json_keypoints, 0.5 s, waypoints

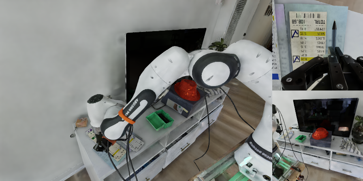R 553 -404 59, -5 6 -100, 90 44 -2, 7. Camera 644 51 731, -42 -74 -53, -89 46 5
{"arm": {"points": [559.4, -411.3, 178.5, 540.7, -409.9, 59.2, 565.2, -398.0, 58.6]}}

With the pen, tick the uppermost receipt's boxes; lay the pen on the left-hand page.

{"arm": {"points": [571.6, -423.1, 148.4, 553.9, -410.7, 29.9, 571.7, -401.7, 29.9]}}
